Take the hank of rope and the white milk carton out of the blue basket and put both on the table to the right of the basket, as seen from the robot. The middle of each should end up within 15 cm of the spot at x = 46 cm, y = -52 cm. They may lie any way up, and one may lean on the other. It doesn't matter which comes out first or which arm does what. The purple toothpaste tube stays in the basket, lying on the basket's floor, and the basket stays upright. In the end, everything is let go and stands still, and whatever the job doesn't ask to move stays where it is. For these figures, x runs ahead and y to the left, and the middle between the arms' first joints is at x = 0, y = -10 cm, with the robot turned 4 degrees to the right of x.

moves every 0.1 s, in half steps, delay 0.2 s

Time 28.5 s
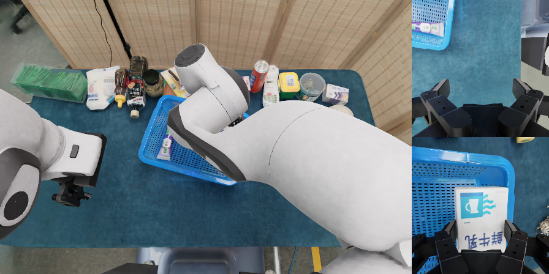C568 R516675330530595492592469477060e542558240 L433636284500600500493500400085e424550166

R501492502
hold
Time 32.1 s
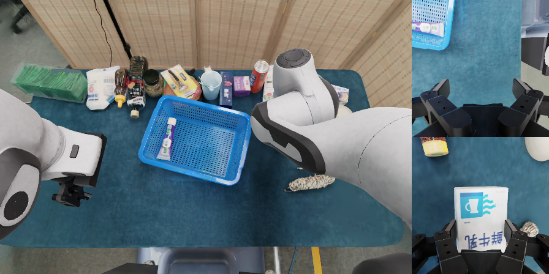C568 R570681330528595490592470475060e556555237 L433636284500600500493500400085e424550166

R559558506504494495490
R557564507504494495490
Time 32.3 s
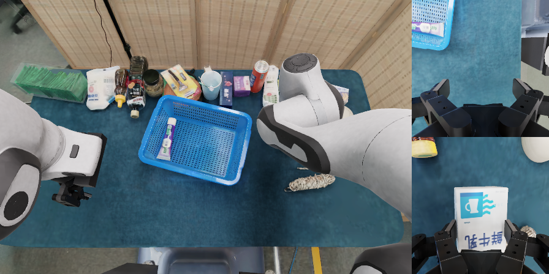C568 R574684330528595490592470475060e557556238 L433636284500600500493500400085e424550166

R560572507504494495490
R548560507503494496490
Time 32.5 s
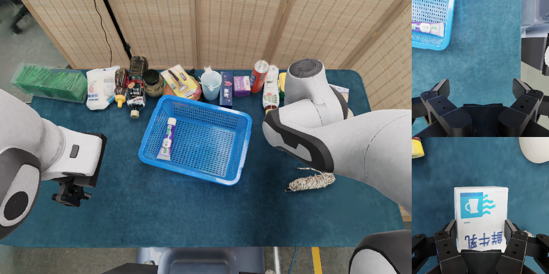C568 R579688330528595490592470475060e559558241 L433636284500600500493500400085e424550166

R545566508503494496490
R542572512503494496490
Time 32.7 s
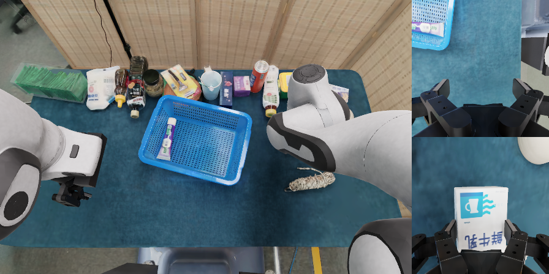C568 R583693330528595490592470475060e560560243 L433636284500600500493500400085e424550166

R533566517504494495490
R525562519504496495490
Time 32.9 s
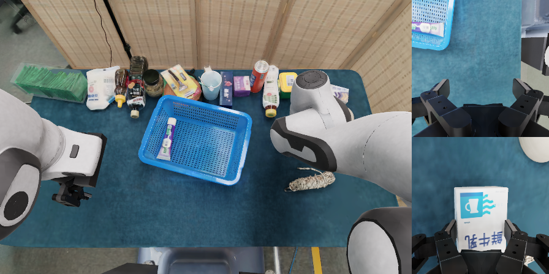C568 R585698329528595490592470475060e561562245 L433636284500600500493500400085e424550166

R516544519504496495490
R509524518504496495490
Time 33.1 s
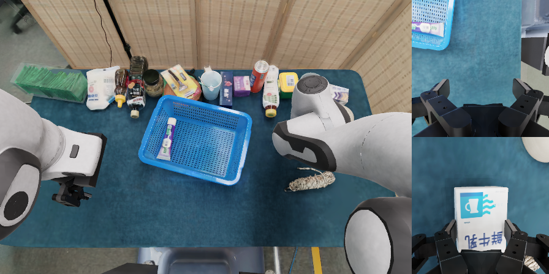C568 R588702329528595490592470476060e562564247 L433636284500600500493500400085e424550166

R506512517504496495525
R506512515504498495526
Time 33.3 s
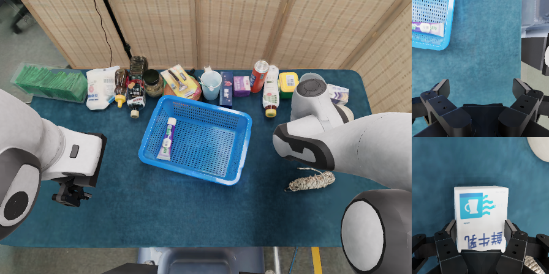C568 R588705329528595490592470476059e563566249 L433636284500600500493500400085e424550166

R506512515504498495526
R506512515504498495516
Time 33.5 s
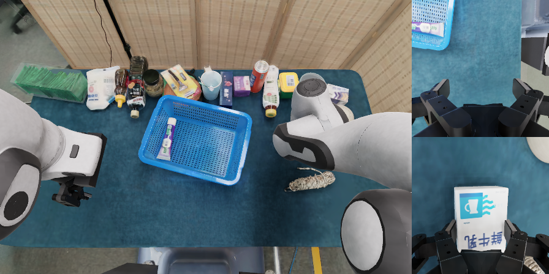C568 R589705329528595490592470476064e563566249 L433636284500600500493500400085e424550166

R505514509
R503514505
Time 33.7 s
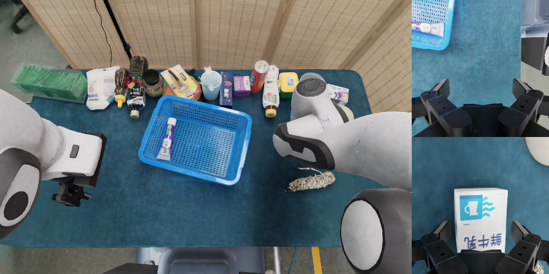C568 R589705330529595491592470477083e563566249 L433636284500600500493500400085e424550166

R501508502
hold
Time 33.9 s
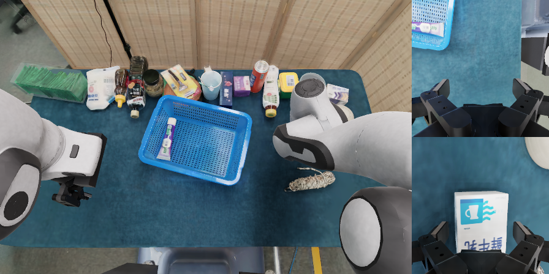C568 R589706331530595492592469477085e563567250 L433636284500600500493500400085e424550166

hold
R502494499
